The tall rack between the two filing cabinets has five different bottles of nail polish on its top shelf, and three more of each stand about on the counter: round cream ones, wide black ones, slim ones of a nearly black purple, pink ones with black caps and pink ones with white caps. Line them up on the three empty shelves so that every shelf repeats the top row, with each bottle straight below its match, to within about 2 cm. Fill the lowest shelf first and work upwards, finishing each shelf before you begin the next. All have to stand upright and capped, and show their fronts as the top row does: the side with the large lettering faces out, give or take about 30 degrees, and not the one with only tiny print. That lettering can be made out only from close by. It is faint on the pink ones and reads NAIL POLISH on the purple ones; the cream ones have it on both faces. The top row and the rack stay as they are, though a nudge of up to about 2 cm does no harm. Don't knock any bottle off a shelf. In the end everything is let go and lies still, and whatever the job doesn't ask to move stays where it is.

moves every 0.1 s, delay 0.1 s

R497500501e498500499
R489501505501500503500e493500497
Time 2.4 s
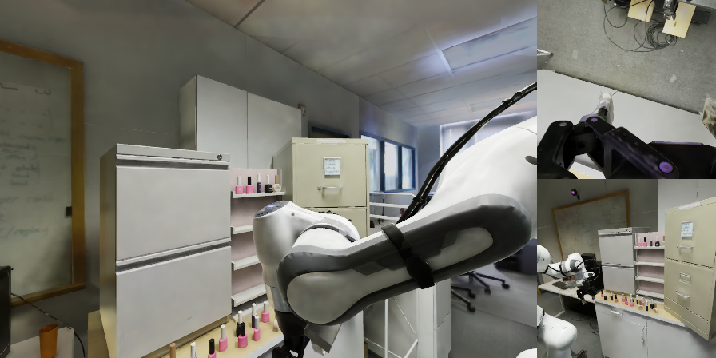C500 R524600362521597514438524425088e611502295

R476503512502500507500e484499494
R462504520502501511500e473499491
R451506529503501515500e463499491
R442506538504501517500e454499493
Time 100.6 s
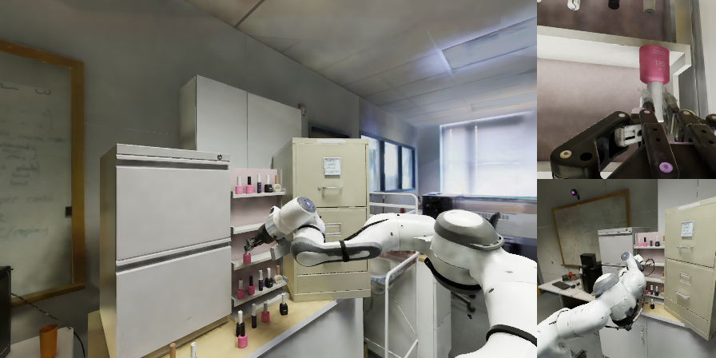C500 R479572479438557553435501424016e622547389

R475499514500492502490
R479497511500495501490
R487492507501497501490
R495492505
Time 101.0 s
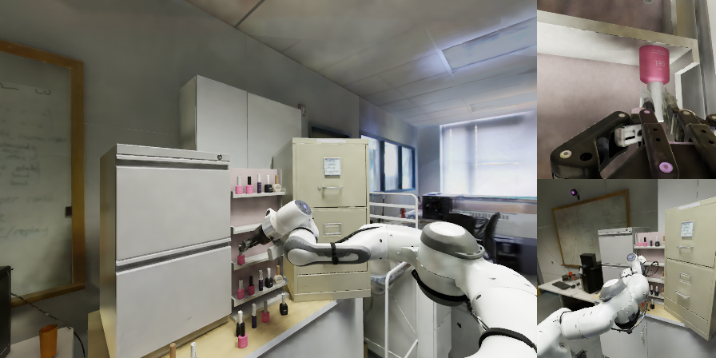C500 R472574483432556548442499419016e617555393

R500492503
R502492502
R502492502
R502492501
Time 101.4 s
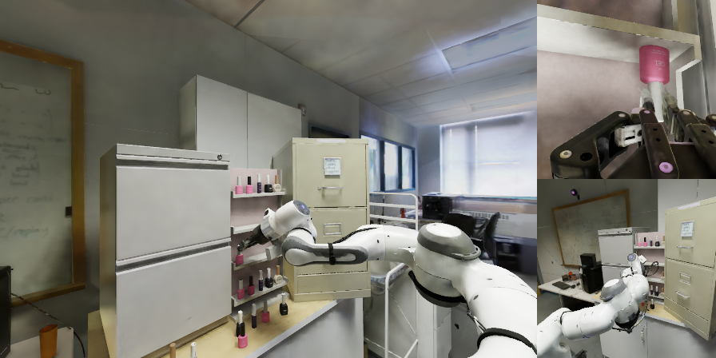C500 R471574484432556547442499418016e615556394

R502492501
R501492500
R501493499
R501494499
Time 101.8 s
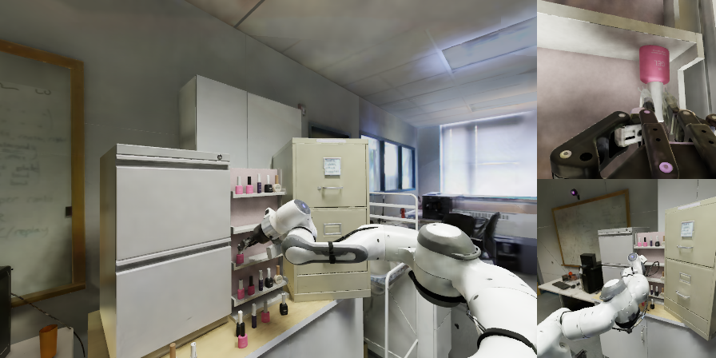C500 R471573484431556547443499418016e615555394

R501496499
R501498499
hold
hold
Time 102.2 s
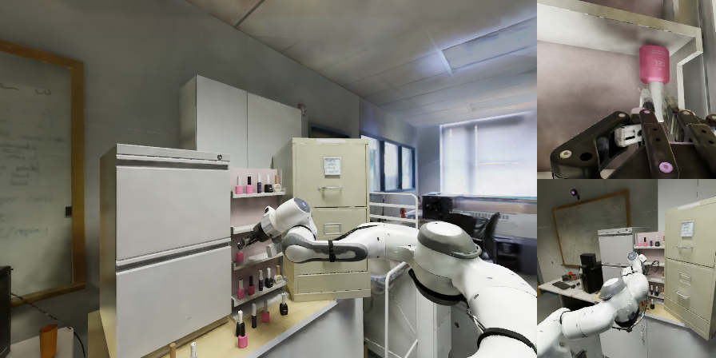C500 R471572484431556547443500418016e615554394

R501502500
R501502500
R501502500
R501502500
R501502500
R501502500
R501502500
R501502500
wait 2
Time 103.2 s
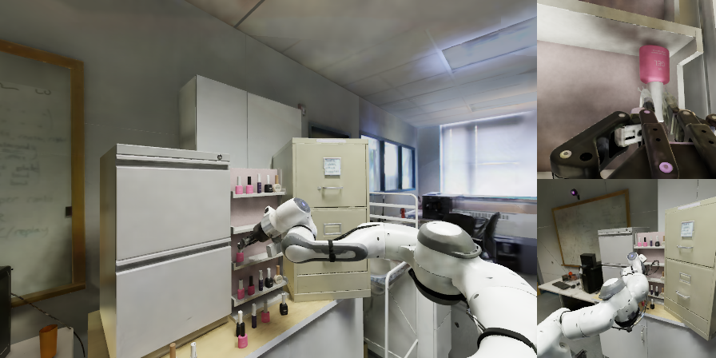C500 R471572484432556547443500418016e615554394

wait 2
R500504499
R500508499
R500509499
R500508499
R499504498501500500530
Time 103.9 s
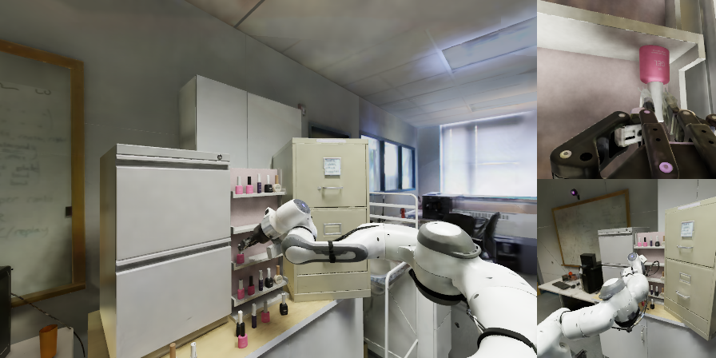C500 R472574485432557547443499418016e615554394

R499502498501499500530
R499502498501499500529
R499502498501499500520
R499502498501499500511
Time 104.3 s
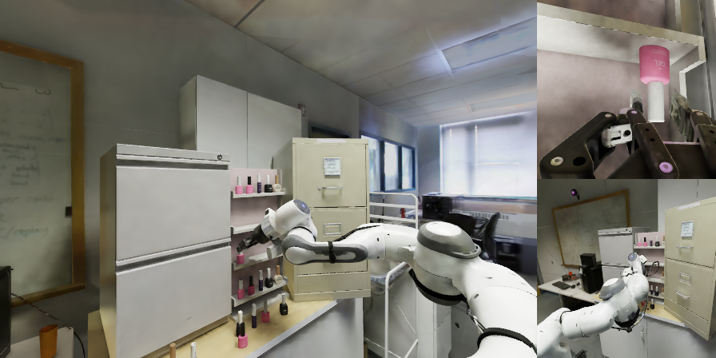C500 R472574485432557547443499418039e615554394

R499502498
R503500496
R508498493
R514496491
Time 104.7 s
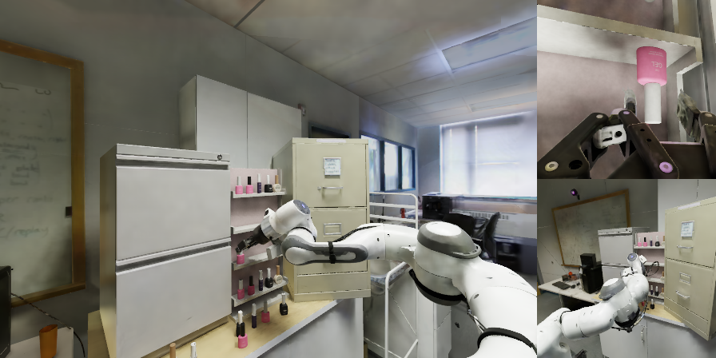C500 R472575484432557547443499418046e616554393

R518493489
R523496479501503500500
R525501471501505500500
R522518457500511499500
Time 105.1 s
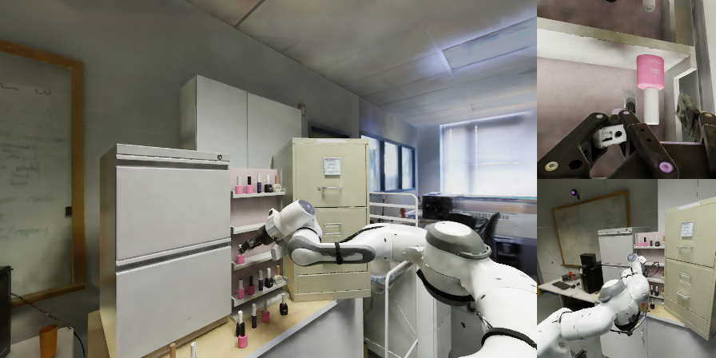C500 R476575481432557547443499418046e621553392

R518532448500516498500
R512545441499520498500
R508554439499522497500
R508557442499524496500
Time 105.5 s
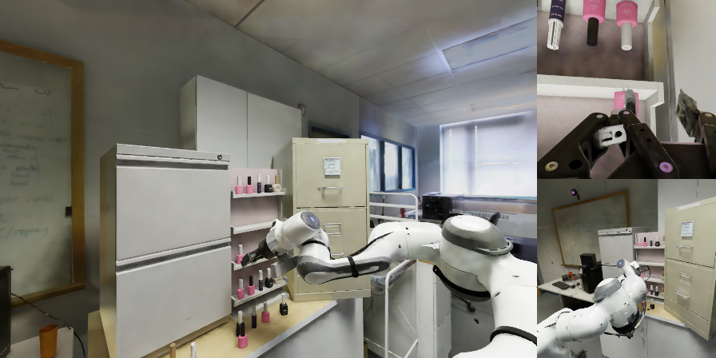C500 R480585466439557555432498427046e627548387

R507555445499525496500
R506551449500525497500
R503548452501525497500
R499543463502521498500
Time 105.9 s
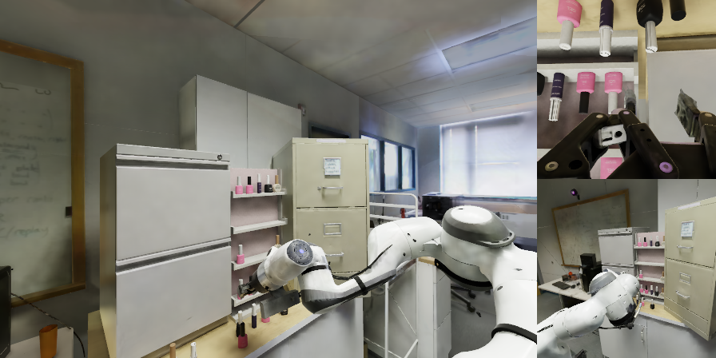C500 R482605448455563564417498444046e625542385

R494538473503517499500
R492526488504511500500
R492518499504507501500
R492505504504504501500
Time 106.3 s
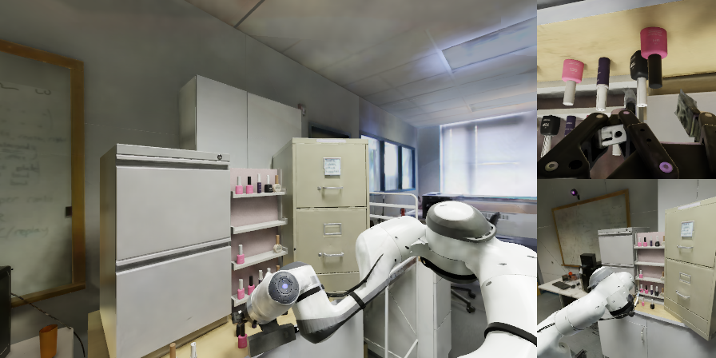C500 R482620438468564569409500458046e617539386

R493497505504503501500
R491491505504502501500
R490489503504501501500
R489489502503500501500
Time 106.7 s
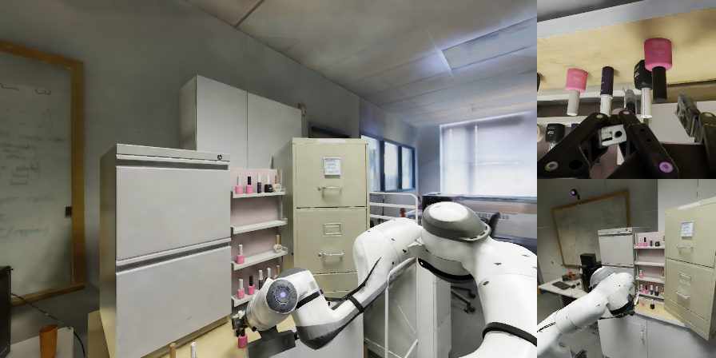C500 R483623439470564570408500460046e616540387

R489489502503500501500
R490490502503501501500
R492491502
R496494501
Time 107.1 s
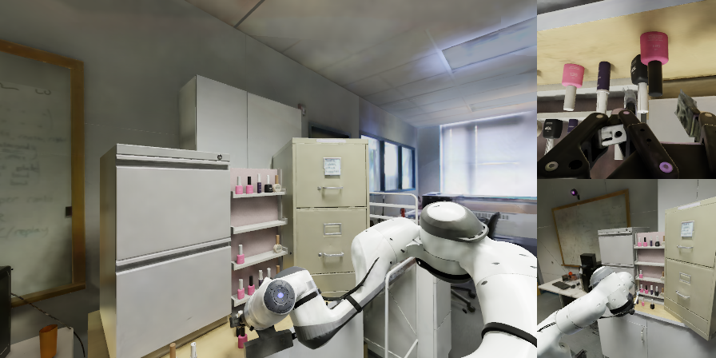C500 R481622439469563572408500461046e614539387

R499497501
R502499501
R503501501
R503502500
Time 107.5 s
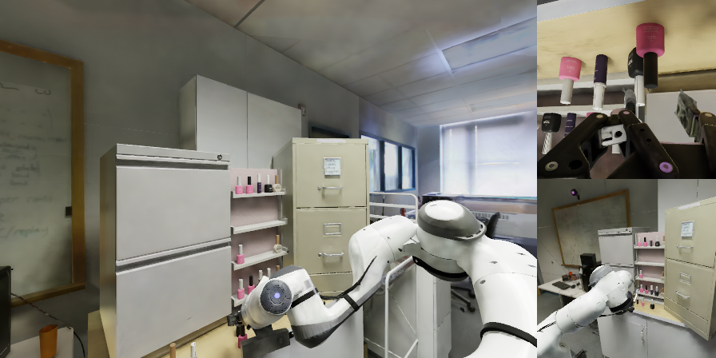C500 R480620440469561573408500461046e613539387

R502502499
R502502499
R502502499
R502502499
R502502499
R501502498
R501502498
R500502497
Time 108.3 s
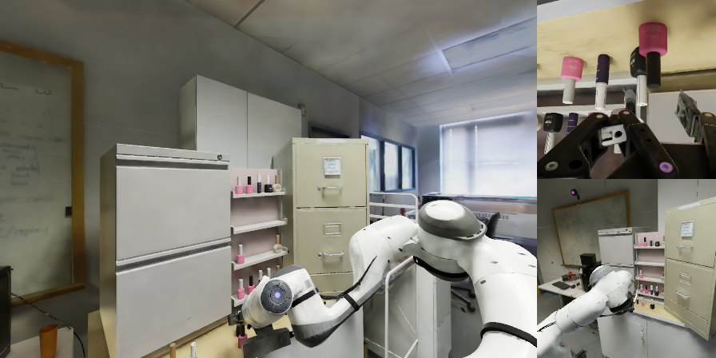C500 R480620440470561573408500461046e613539387

R500501498
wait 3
R498509502
R497518505
R495527509
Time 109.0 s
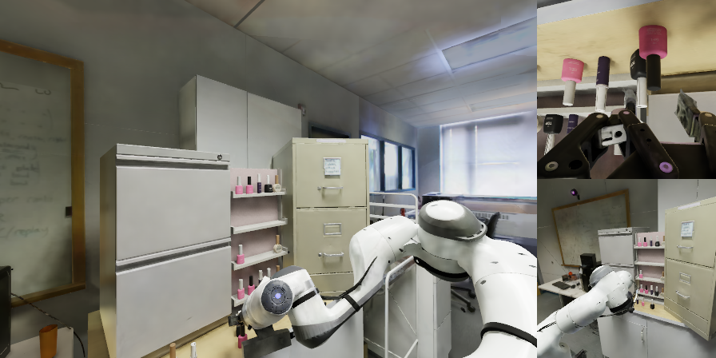C500 R481621440470562573408501461046e613539387

R492533511
R489525508
R487515506
R487506505
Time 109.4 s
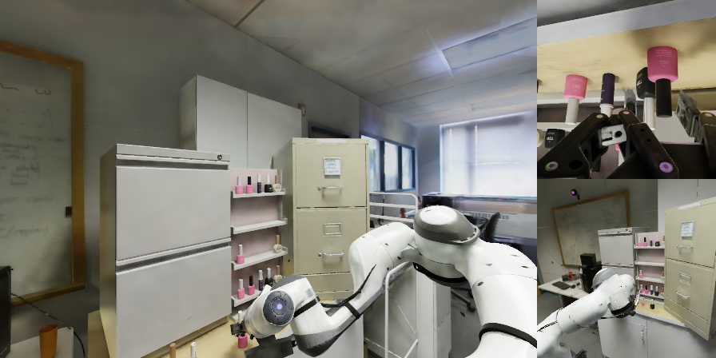C500 R482629442471562572408501462046e613542389

R488501504
R490501504501499501460
R491502503501499501460
R494502502500499501460
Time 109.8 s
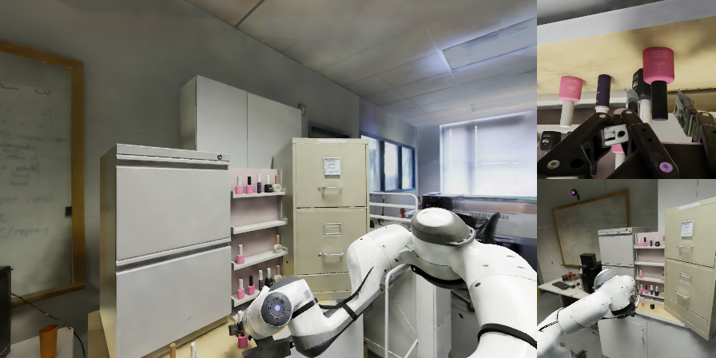C500 R480629442470562572408501461038e612544390

R497502501500499501467
R500501501500499500477
R501500500500500500484
R502490499500500500484
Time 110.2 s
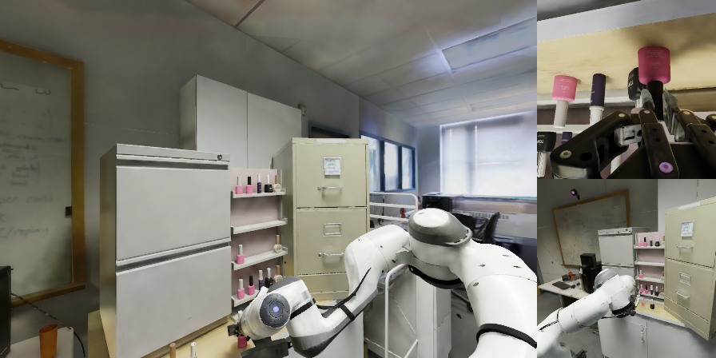C500 R479630443469562572408500461016e610544390

R503479498500499500484
R508460499500498500490
R514443500499497499490
R521431511499494498490
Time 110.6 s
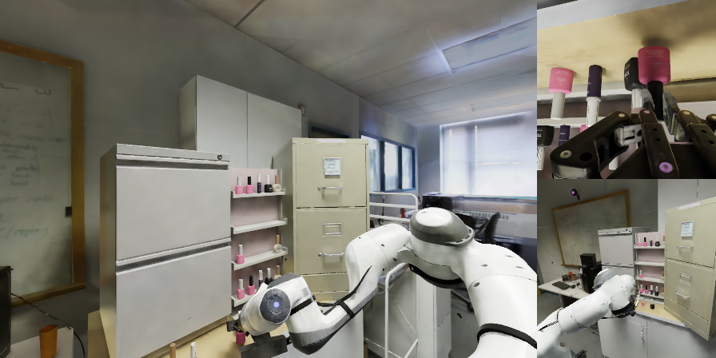C500 R477624443467561572408498460016e612543389

R525425521500492496490
R525427533501491496490
R522429542501491496490
R517432548501491496490
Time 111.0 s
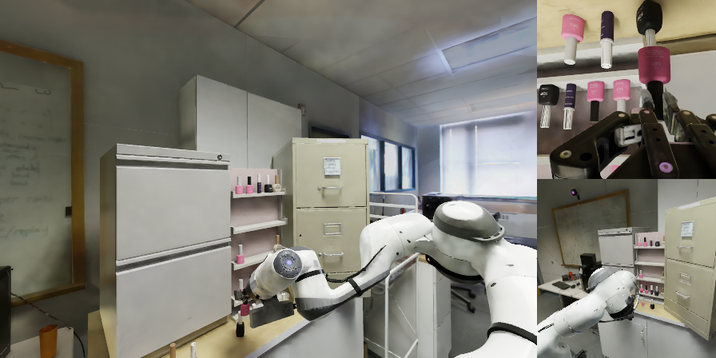C500 R482603450461561569411497454016e621539385

R513433550501491496490
R510434551500491497490
R508436552500490497490
R507444549500490498490
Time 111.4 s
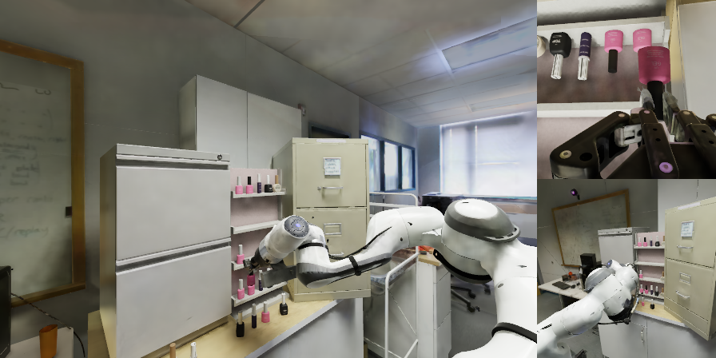C500 R485584466457561567415499447016e625538383

R505452547499491498490
R500468543499491498490
R495480540498492499490
R490493535498493499490
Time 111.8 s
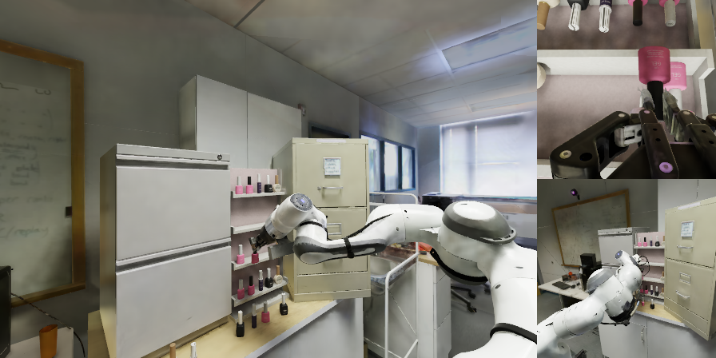C500 R488570480454560565419500442016e623540384

R488504532498494499490
R487509526498495499490
R488510522498495499490
R490508518498496499490
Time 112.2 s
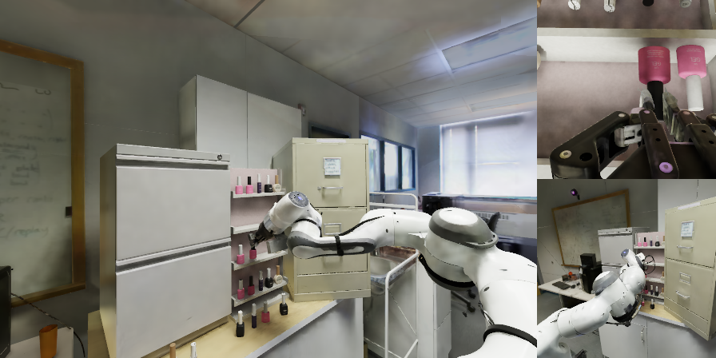C500 R485571489452561563421500439016e618545389

R492506515498497499490
R496503510
R499501506
R501500504
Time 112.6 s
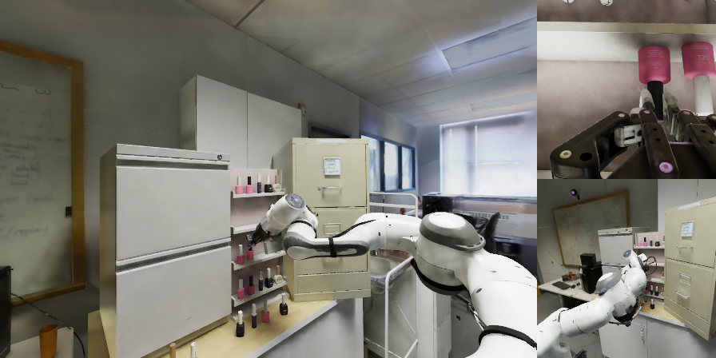C500 R482572492451561562421499438016e615548391

R503500503
R503501502
R503501502
R502501501
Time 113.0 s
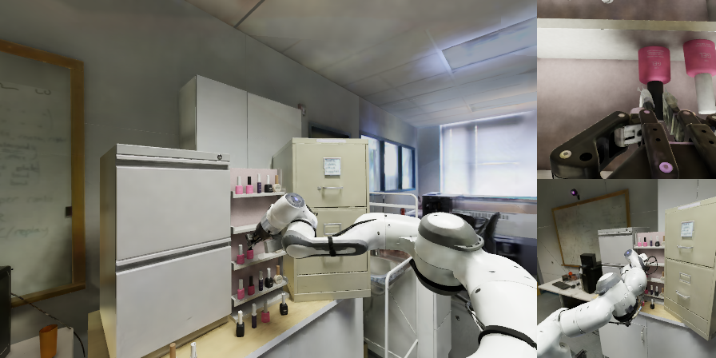C500 R482572493450561561422499437016e614548391

R501502500
R501502499
hold
hold
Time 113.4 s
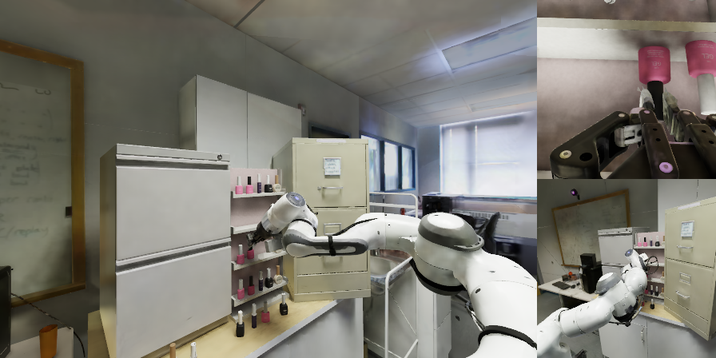C500 R482572494450562561423499437016e614548391

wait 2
R500504499
R500508499
R500508499
R500507499
R500504499501500500524
R500502499501500500524
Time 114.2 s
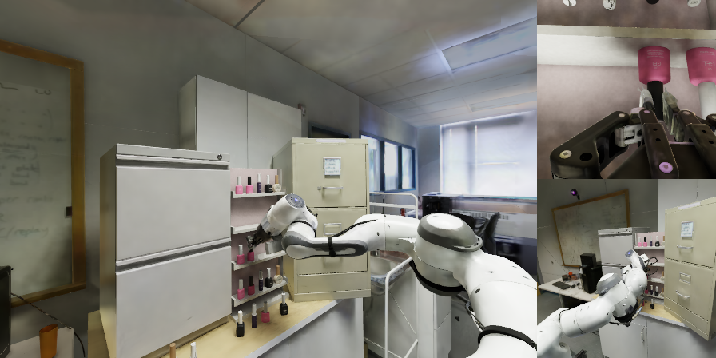C500 R482574494450563560423499437016e614548392

R500502499501500500524
R500502499501500500515
R500502499501500500506
R500502499
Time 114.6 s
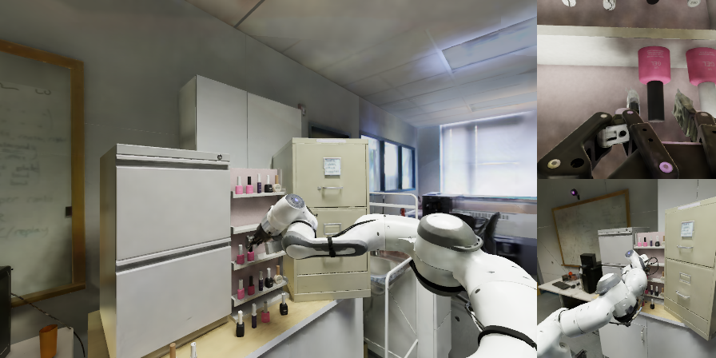C500 R482574494450563560423499437041e614548392

R504500495
R508497492
R512495488
R517492485
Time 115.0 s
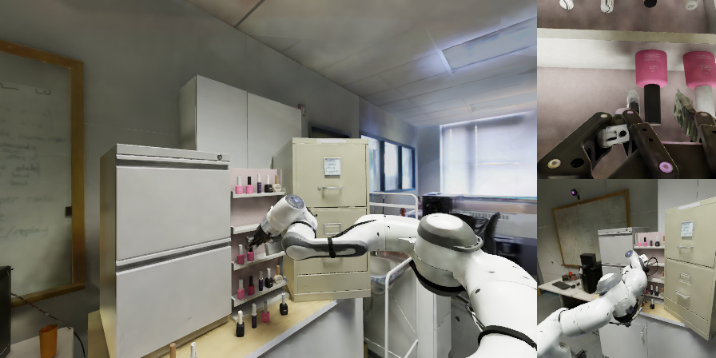C500 R482575493450563559423500436041e615548391

R522494477500500500500
R525498471498498498500
R523516464494493494500
R520532459489489489500
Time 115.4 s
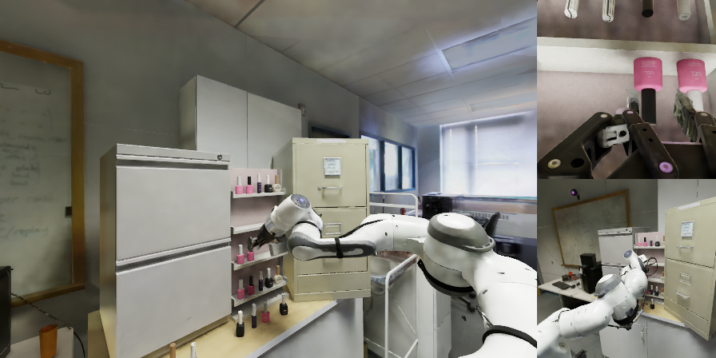C500 R485575488449563558425499434041e620548390

R515547458486484484506
R511554459484481481506
R506557460484478480506
R503559463484477480500
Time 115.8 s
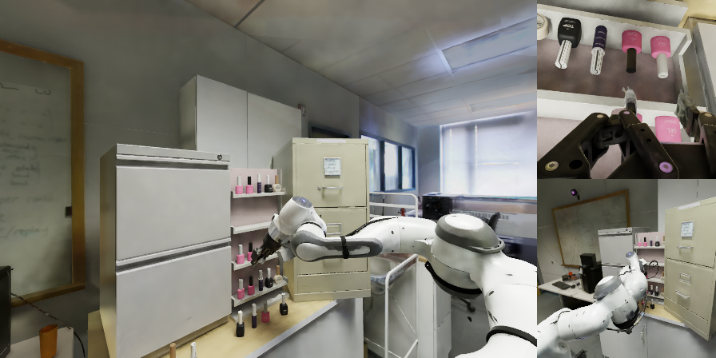C500 R490589477453578542435501424046e623549389

R498558468484478479500
R495556474485479478500
R492547484487482479500
R490539492490485481500
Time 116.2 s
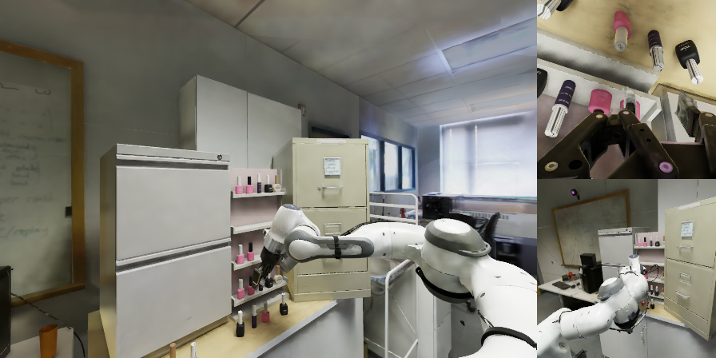C500 R491608467465592520453501412047e617553392

R492528498493490486500
R495521502495494491500
R499512502496497495500
R503505502496498497500
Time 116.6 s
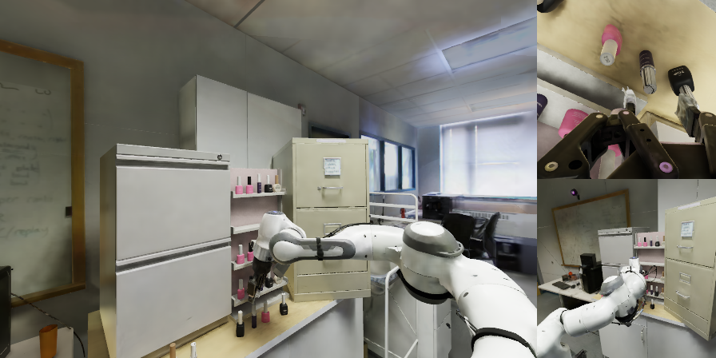C500 R487618465476596512463502407047e607555395

R504501501497499498500
R503499500497499499500
R502499498
R502499498497499499500
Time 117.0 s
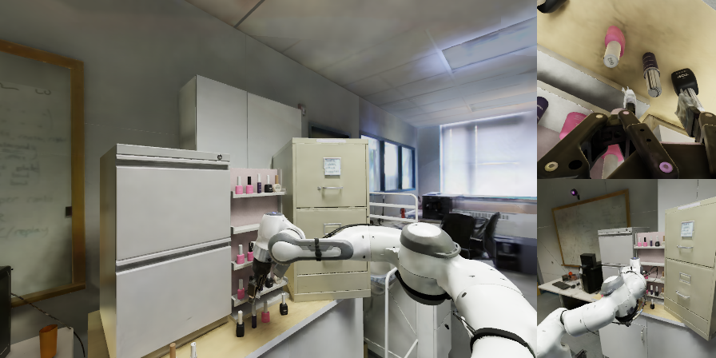C500 R488619466477597510463501407047e605555396

R501499498
hold
hold
hold
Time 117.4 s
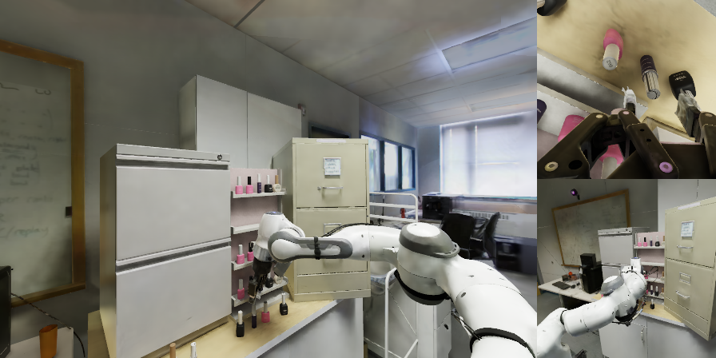C500 R488619466477597508464499407047e605555396

hold
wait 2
R500509500
R500518500
R500528500
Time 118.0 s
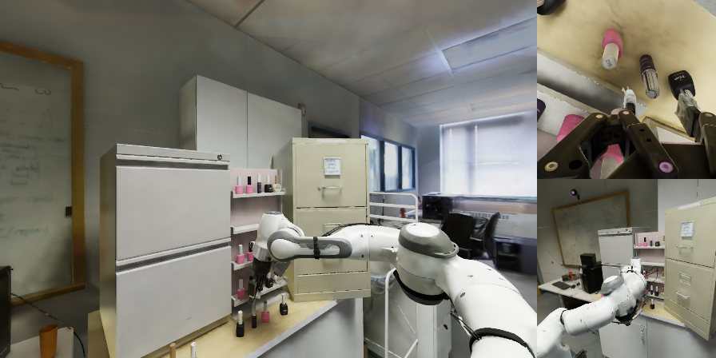C500 R488619465478597508464499407047e604556396

R499535501
R497528502
R496518503504500501500
R495508504504500501500
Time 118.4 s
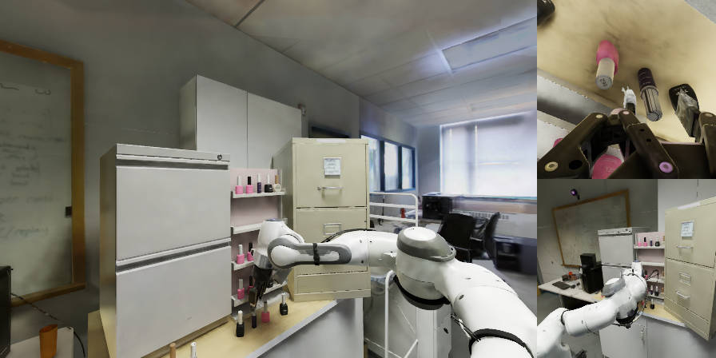C500 R489627464479598504464496407047e604559397

R496502504505500501500
R497501505505500501460
R497502505505500501460
R498502503504500501460
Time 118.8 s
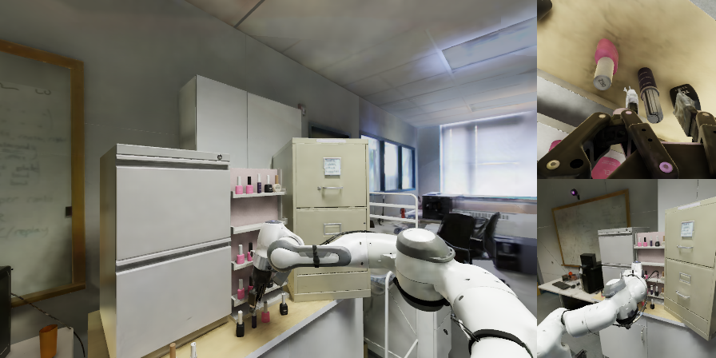C500 R488628465478597505464497407038e604560397

R500503501503501500467
R501502500501501500476
R503501500500501500484
R504495500500506500484
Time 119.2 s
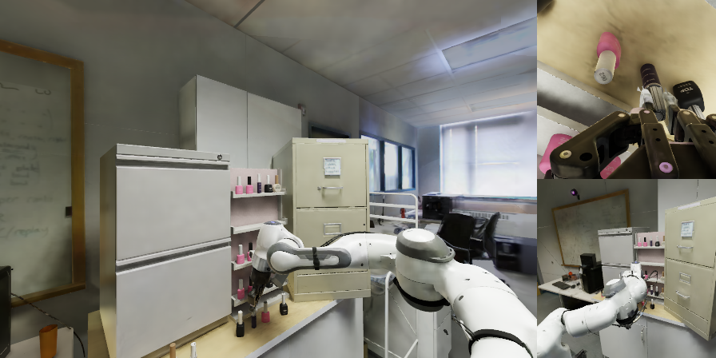C500 R487628465477597508465500406016e604560397

R504489500500510500484
R503488500500522499490
R503487500501532499490
R502489501501540498490
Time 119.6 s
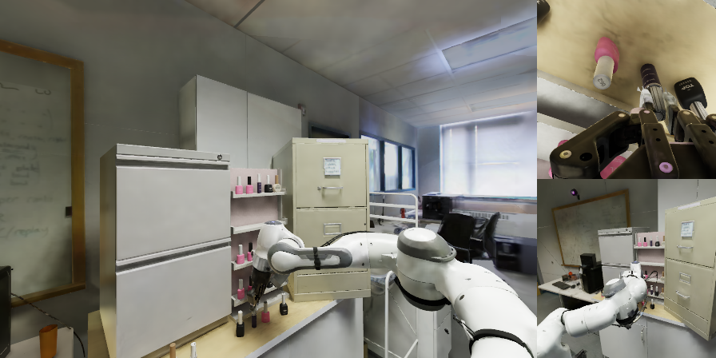C500 R487628466478597510453498412016e605558397

R503491501501544498490
R503493502501546498490
R502493503502548498490
R501494503502544498490
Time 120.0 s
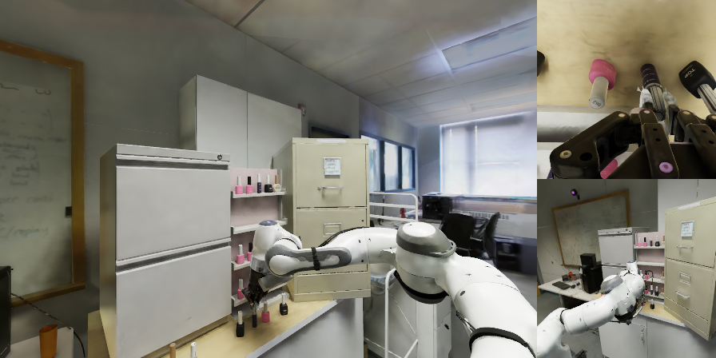C500 R488627465484597517420497440016e603554395

R501494503502540497490
R501494502501531497490
R502495503501524497490
R503496504501515497490
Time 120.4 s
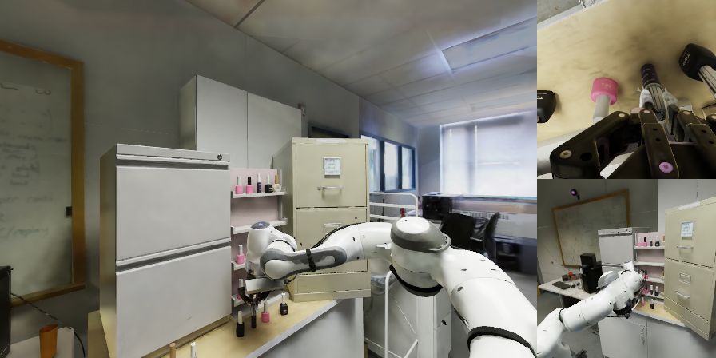C500 R487628465491597522404497473016e600550394

R503498504500509496490
R502500503500505496490
R501501503500503496490
R500501502500502497490
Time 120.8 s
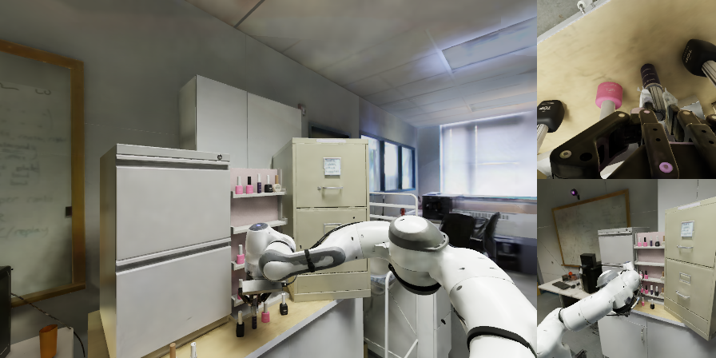C500 R488628465493597523402497482016e599549394

R500503501500502497490
R500504501500502497532
R500504501500501497532
R500504501499501497531
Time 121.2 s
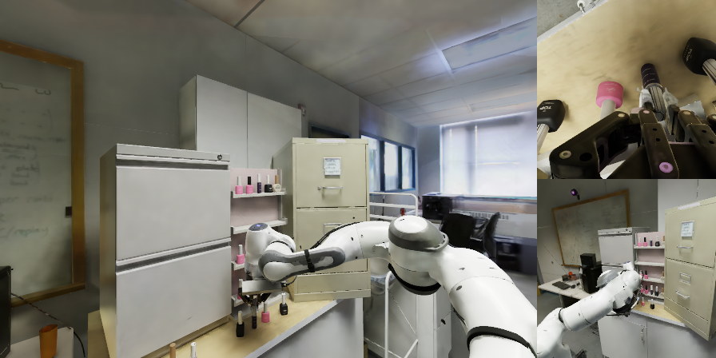C500 R488629466493597524402498483022e598549394

R498501500499501497522
R496498499499501498513
R496497499
R497488500500500498500
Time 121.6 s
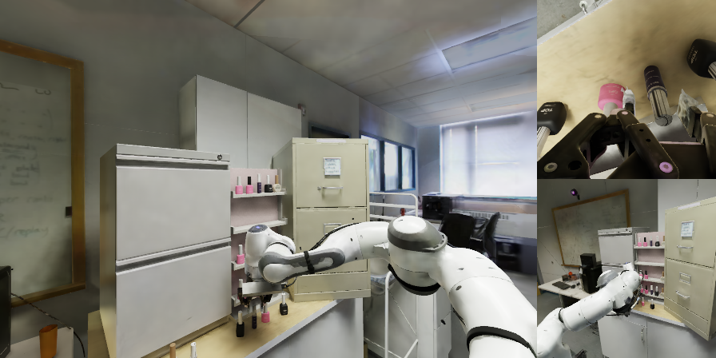C500 R489630466494597524402499483048e598549394

R499479500
R500473498504494500500
R502469496508489501500
R505474495513482503500
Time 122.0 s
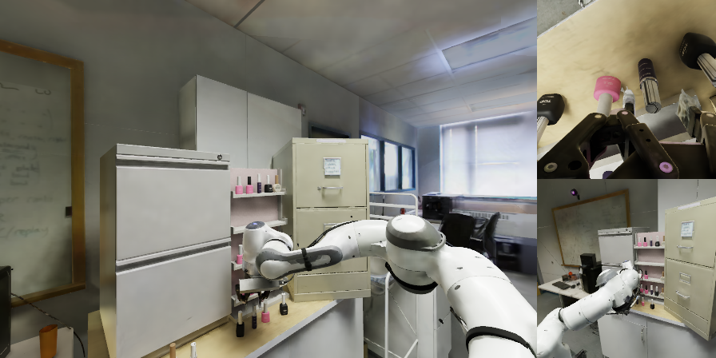C500 R487625466494596526402499482048e597548393

R508481494517477505500
R511488492521474508500
R512491489523473510500
R512490485526473513500
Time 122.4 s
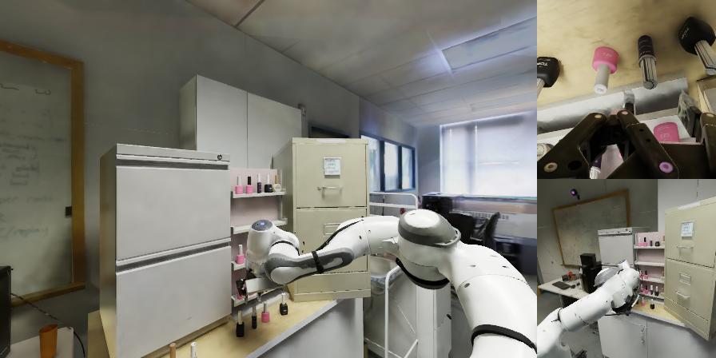C500 R486619468484590541407500465048e605545391

R512488482528472516500
R511488480527477517500
R509490479524481519500
R504497481517488516500
